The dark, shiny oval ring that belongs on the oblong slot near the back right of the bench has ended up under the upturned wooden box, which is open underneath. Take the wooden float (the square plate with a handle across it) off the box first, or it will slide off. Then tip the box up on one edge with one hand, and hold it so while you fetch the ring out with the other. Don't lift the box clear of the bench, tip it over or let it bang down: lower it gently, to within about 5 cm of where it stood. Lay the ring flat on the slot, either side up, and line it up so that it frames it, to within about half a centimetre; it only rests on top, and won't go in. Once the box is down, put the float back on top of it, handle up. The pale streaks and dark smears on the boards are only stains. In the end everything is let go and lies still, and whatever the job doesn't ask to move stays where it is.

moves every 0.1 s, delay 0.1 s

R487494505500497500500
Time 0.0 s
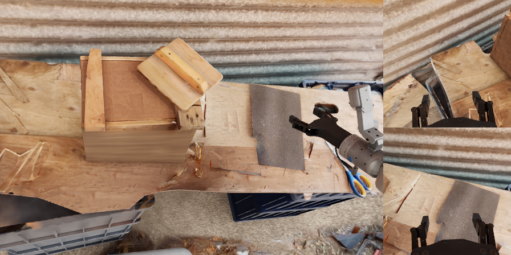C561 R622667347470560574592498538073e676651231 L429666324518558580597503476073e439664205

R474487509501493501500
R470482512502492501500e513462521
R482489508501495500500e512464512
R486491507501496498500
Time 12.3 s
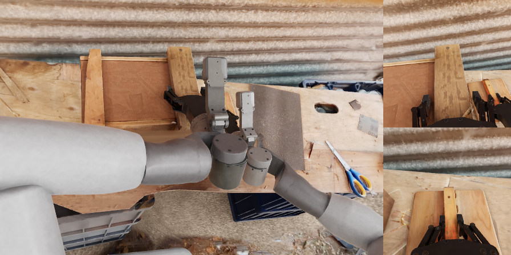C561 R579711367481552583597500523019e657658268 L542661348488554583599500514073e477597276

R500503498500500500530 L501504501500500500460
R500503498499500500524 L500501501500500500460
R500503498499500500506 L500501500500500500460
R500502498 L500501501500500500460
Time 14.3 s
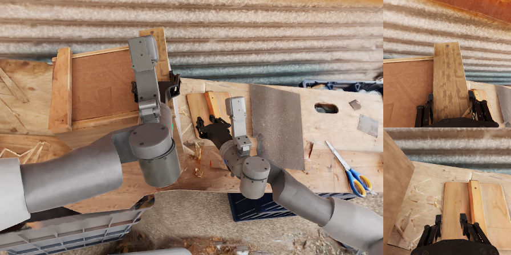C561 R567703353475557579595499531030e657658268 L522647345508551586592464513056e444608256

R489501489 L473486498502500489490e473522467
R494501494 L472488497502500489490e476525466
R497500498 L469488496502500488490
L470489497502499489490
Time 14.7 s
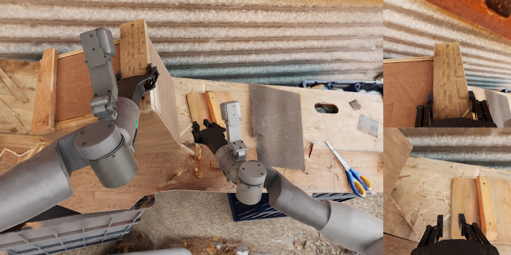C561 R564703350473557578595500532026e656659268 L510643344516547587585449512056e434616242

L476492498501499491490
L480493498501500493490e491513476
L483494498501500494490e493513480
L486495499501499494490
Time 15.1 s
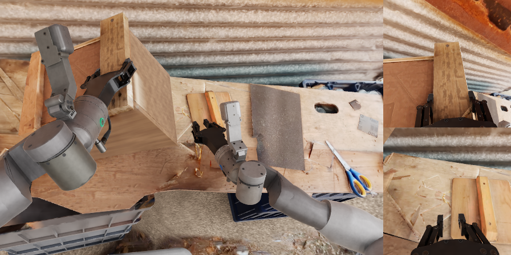C561 R564703350473557578595500532026e656659268 L501640342521544587578439511056e429620230

L489495499501500496490
L494496500
L495496500501500498490
L494496500501499497490
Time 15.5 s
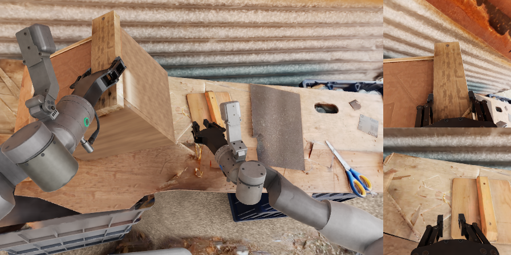C561 R564703350473557578595500532026e656659268 L497640342523542588575435511056e428622225

L493496500501500497490
L494496500501500497490
L494496500
L496497500
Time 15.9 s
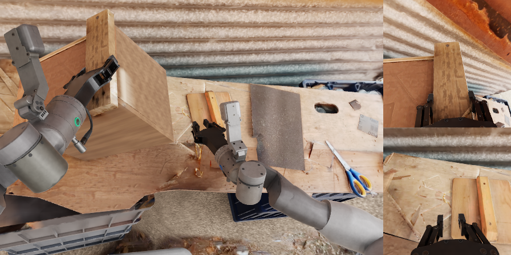C561 R564703350473557578595500532026e656659268 L495639341524541588573433511056e427623223

L498497500
L499497500
L499497500
L499497500
L499497500
L499497501
L499497501
L499497501
L500497501
L500498501
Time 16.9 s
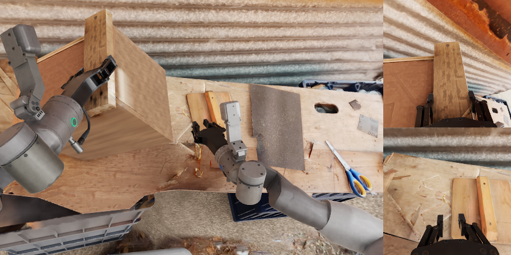C561 R564703350473557578595500532026e656659268 L494639341524541588573432511056e427623222

L500498500
L500498500
L501498500
L501498500
L501498500
L501498500
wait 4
R493501501494498505500
R486502501488497510500
R486499505488498511493
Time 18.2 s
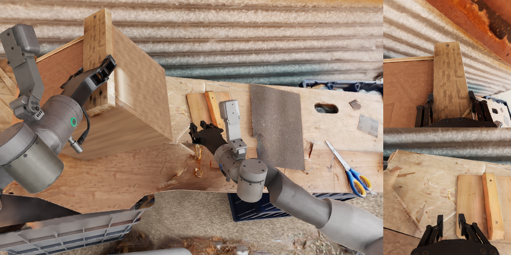C561 R561704349469561573594508534026e655659268 L494639341524541588573432511056e427623222

R486500505488498511493
R486500505487498511493
R486500506487498511500
R485500506487498512495
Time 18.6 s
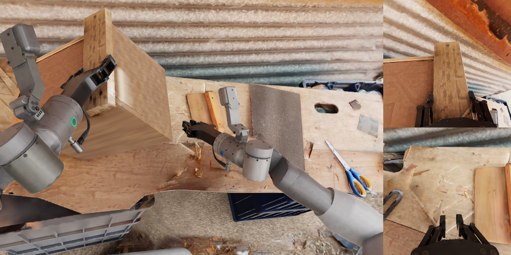C561 R554705349455568558589530534017e653658270 L494639341524541588573432511056e427623222

R486501505487499512500
R486501505487499511494
R485501505487498511500
R485500506487498512500
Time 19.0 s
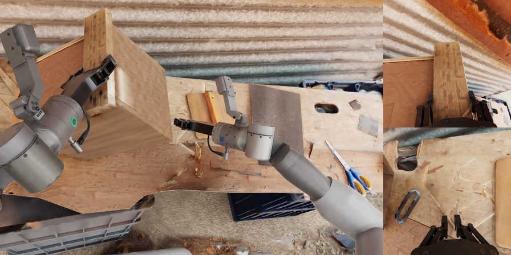C561 R547705350442570541581551528011e650659273 L494639341524541588573432511056e427623222

R486501505487498512500
R486502505487499511500
R486502505486499511500e481507508
R485501505487498511500
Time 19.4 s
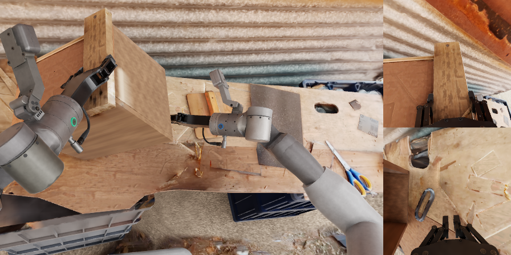C561 R540706350429566524570569519009e644660277 L494639341524541588573432511056e427623222

R485502504487498512500
R478504505491499507491
R470506507496501502491
R465504503
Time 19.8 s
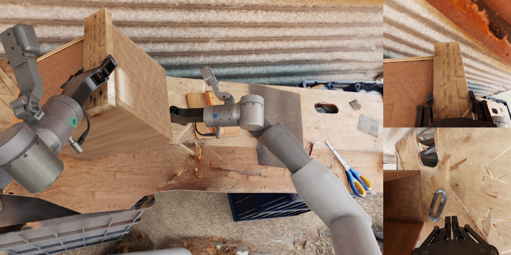C561 R531706351421559513560579509001e635662280 L494639341524540588573432511056e427623222

R472506502
R478505503
R488504502
R490503502
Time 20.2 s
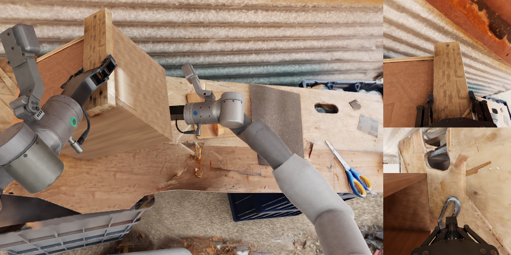C561 R520708352420559512560580508000e626663283 L494639341524540588573432511056e427623222

R490504502
R488503501
R491503502
R493502502
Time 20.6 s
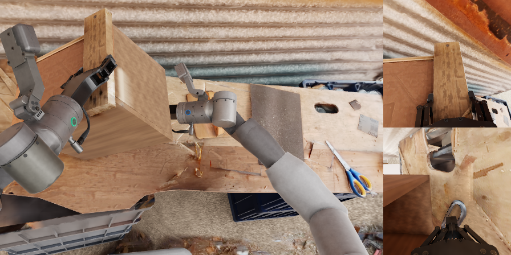C561 R516709352420559512560580508000e622663284 L494639341524540588573432511056e427623222

R494502501
R494503501
R494503501
R495502501
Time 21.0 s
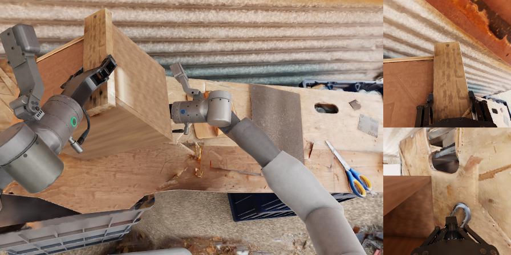C561 R513709352420559512560580508000e619663284 L494639341524540588573432511056e427623222

R497502501
R500502501
R501502501
R501502501
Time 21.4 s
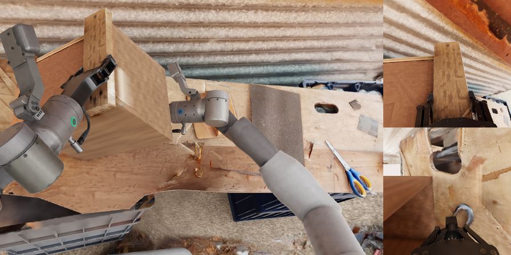C561 R511709352420559513560579508000e618663285 L494639341524540588573432511056e427623222

R501502501
R501501501
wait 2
R497504499
R494507497
R492509494
R493510494
R496511496
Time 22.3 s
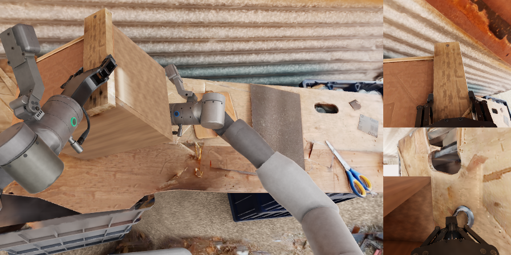C561 R509712351420559513560579508000e617663284 L494639341524540588573432511056e427623222

R498511498
R505507501
R510503504
R519501509
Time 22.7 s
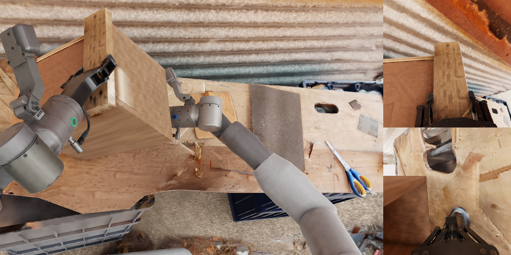C561 R510715351420559513560579508000e616664284 L494639341524540588573432511056e427623222

R526500513
R531500516
R533500518
R521500512
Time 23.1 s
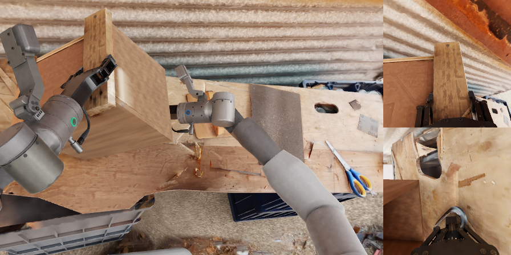C561 R519715356420559512560580508000e620662285 L494639341524540588573432511056e427623222

R522500512
R526499512
R523501512
R518501509
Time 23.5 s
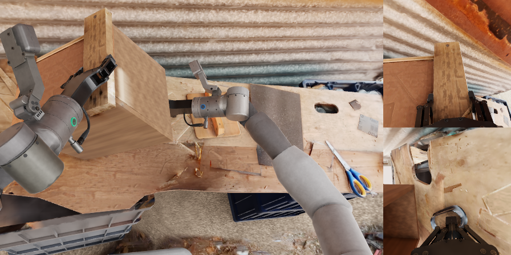C561 R529715361420559513560580508000e623659286 L494639341524540588573432511056e427623222

R517500508
R519501510
R512501506
R507492502501500499500
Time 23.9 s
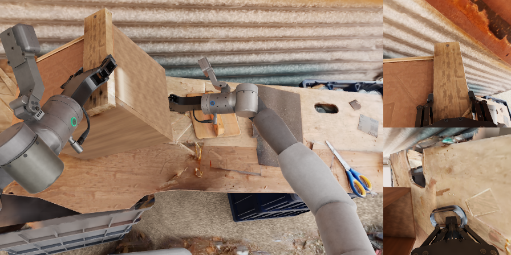C561 R535715365420559513560580508000e624657287 L494639341524540588573432511056e427623222

R506483501
R504486501508500495514e519493498
R502494501514500491506e522495496
R501500496514499489505
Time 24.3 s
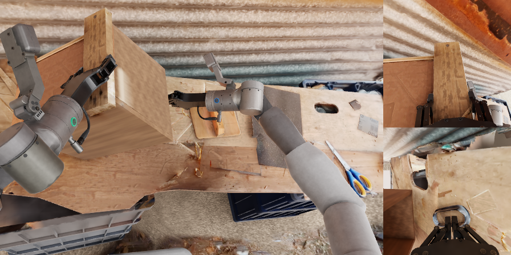C561 R537711366424562519565575514005e629656287 L494639341524540588573432511056e427623222

R500500497514500489500
R500500497514500489500
R500500497513500490500
R501500497513500490505
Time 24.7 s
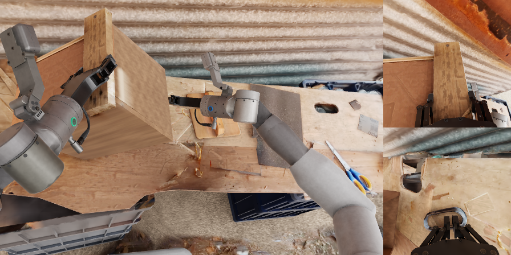C561 R538710367435568534576559528005e634656285 L494639341524540588573432511056e427623222

R501501497514500489505
R500501497514500489506
R500501496514500490500
R500501496514500490505
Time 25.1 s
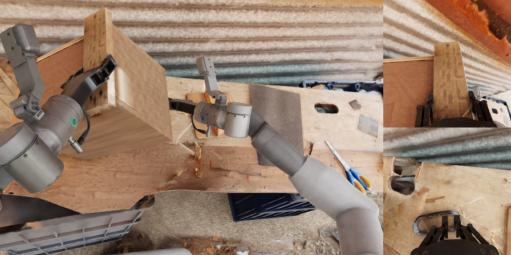C561 R539710367446568550584539538012e637656283 L494639341524540588573432511056e427623222

R500502496513500489500
R500501497513500489500
R499501497513500490500
R499501496513500490505e495509496
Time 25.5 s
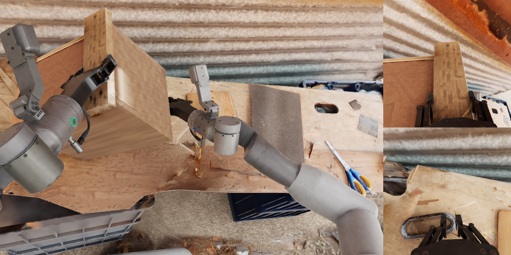C561 R540709368457563565589516543015e637657283 L494639341524540588573432511056e427623222

R499502496513500489505e494510496
R497503496507500494500
R497503496
hold
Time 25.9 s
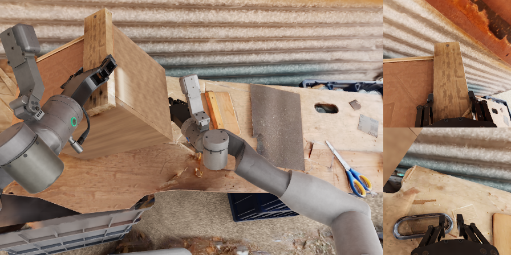C561 R540710367464557574590500544020e634660282 L494639341524540588573432511056e427623222

hold
R499505500500506500500
R498510502500512500500
R495512500499508501500
R498511500499504501500
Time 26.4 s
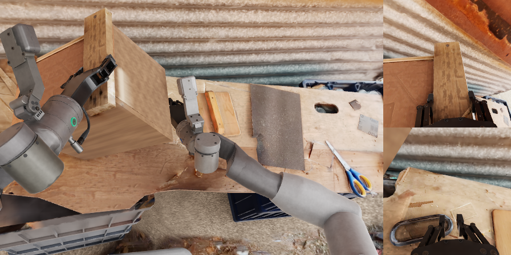C561 R539712367471557577594499535020e631662282 L494639341524540588573432511056e427623222

R501509501
R500509499
R500506499500500500480
R500503499500500500480
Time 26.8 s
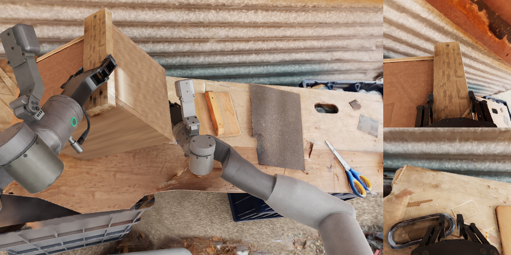C561 R539715368473557578595500533015e629664281 L494639341524540588573432511056e427623222

R499501500500500500491
hold
hold
hold
